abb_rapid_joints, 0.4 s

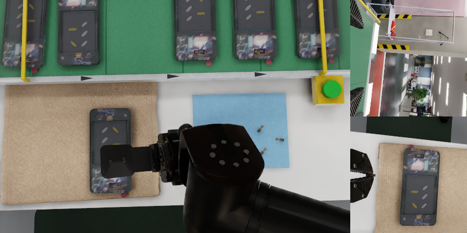R joints -74 -58 95 -126 -25 56 42, 348 -156 60, -1 25 -97, 100 7 0, 4. L joints 21 19 8 -112 25 -2 5, 497 362 165, 100 9 -4, 9 -99 8, 95. Camera 341 -201 840, 12 2 -99, -2 -100 -3
T_ROB_R: MoveAbsJ [-74.2,-57.8,94.7,-126.3,-25.2,55.9,42.2], vmax, fine, tool0;
T_ROB_R: g_MoveTo 3.8;
T_ROB_L: MoveAbsJ [21.4,19.4,7.6,-111.7,24.5,-2.5,5.3], vmax, fine, tool0;
T_ROB_L: g_MoveTo 94.5;

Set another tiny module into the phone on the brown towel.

T_ROB_R: MoveAbsJ [-69.4,-49.7,88.9,-130.5,-32.9,69.9,32.8], vmax, fine, tool0;
T_ROB_R: g_MoveTo 0.0;
T_ROB_L: g_MoveTo 94.6;
